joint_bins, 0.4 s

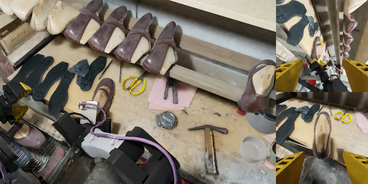R joints 66 122 78 -10 43 41, 301 178 68, 80 12 -59, 17 -98 2, 87. L joints 62 86 59 -59 68 9, 254 383 199, 83 -41 -37, 22 -36 91, 92. Camera -78 -79 814, 59 14 -80, 24 -97 1

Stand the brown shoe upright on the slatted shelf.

122 147 144 133 127 124 239 128 128 128 128 128 128 255
